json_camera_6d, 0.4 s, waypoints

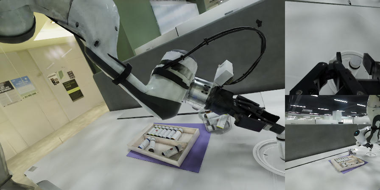R 336 71 353, 85 39 -34, -49 39 -78, 39. Camera 374, -38 -89 -24
{"arm": {"position": [0.336, 0.071, 0.353], "rotation": [0.172, -0.833, -0.526, -0.491, 0.390, -0.778], "gripper": 0.039}}

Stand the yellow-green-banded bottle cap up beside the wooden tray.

{"arm": {"position": [0.301, 0.033, 0.443], "rotation": [0.622, -0.725, -0.297, -0.354, 0.079, -0.932], "gripper": 0.031}}
